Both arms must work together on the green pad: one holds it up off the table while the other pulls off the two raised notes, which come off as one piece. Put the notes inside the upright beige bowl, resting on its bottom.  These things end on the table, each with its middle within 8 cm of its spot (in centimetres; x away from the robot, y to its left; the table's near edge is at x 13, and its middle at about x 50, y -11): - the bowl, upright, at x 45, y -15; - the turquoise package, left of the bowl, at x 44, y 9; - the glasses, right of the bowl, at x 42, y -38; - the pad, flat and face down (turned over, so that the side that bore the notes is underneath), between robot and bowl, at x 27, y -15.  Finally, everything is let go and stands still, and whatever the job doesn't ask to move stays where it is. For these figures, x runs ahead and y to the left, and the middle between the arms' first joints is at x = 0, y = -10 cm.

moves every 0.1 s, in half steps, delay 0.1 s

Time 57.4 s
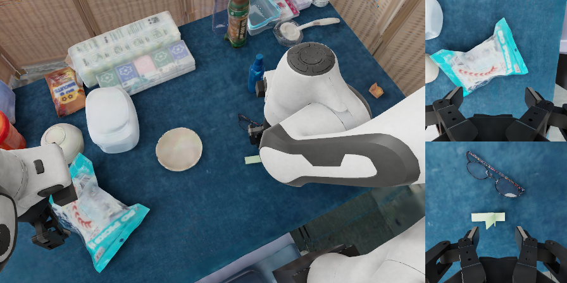C568 R538681322500600500599500512051e580540248 L430652277500600499542499409085e452543169

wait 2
R497518501
R496534498
R494560499
R492584503
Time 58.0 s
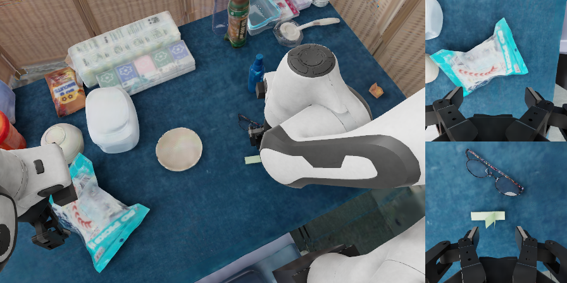C568 R538682321500600500599500513051e579540248 L430652277500600499542499409085e452543169

R491594505
R492596507
R495586511
R496574513
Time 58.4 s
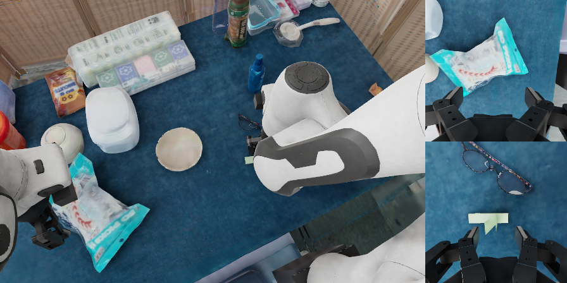C568 R537692320499600499599501513051e571540256 L430652277500600499542499409085e452543169

R497558516
R493544519
R490530520
R489522519
